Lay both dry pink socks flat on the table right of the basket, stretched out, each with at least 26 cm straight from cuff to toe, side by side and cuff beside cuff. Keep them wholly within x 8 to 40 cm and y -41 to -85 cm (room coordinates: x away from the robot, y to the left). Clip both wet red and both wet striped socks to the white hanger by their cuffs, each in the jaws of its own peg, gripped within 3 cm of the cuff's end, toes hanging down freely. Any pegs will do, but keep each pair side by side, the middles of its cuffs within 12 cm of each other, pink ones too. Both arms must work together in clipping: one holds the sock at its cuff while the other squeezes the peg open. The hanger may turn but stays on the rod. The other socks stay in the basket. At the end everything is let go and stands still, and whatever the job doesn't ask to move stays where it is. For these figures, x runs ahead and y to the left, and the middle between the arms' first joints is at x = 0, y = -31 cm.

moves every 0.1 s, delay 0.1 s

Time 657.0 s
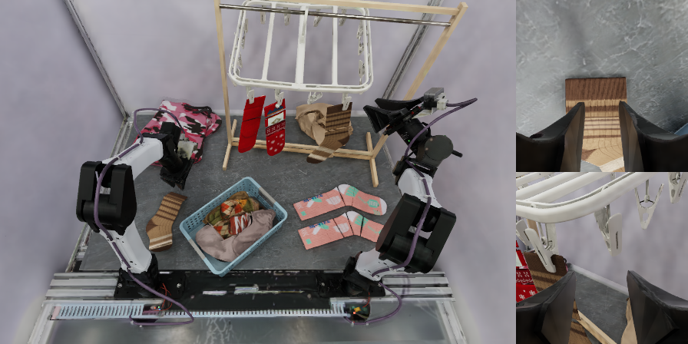C555 R584622397440465572577501564047 L438708378509597521594499466030

R488486524
R487487522
R486487521499502502500
R487487522499503502500
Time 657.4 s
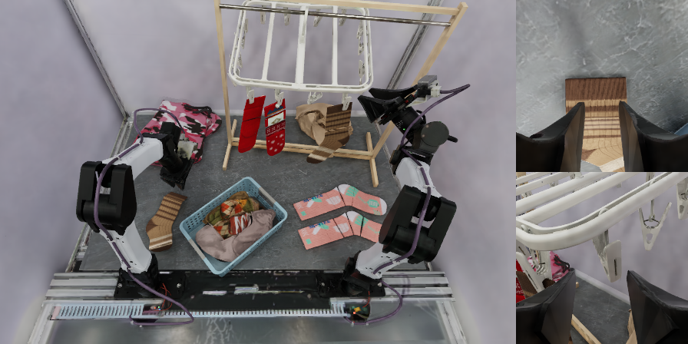C555 R580618402438465570574500567047 L438708378509597521594499466030

R492491518499503502467
R497495514498503503467
R501499509498503503475
R501498506499502502500
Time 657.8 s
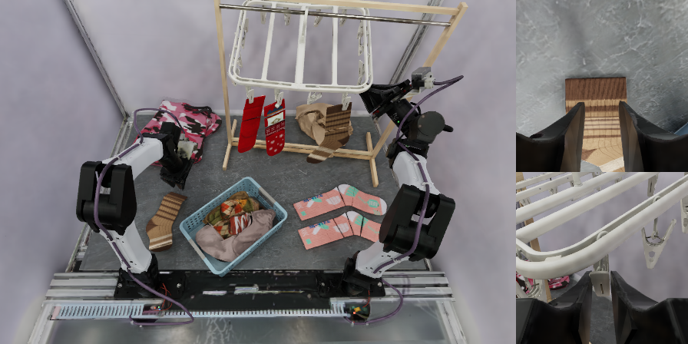C555 R578617406438465570575501566015 L438708378509597521594499466030

R500497505
R500497505
R500497504
R497497499499507501500
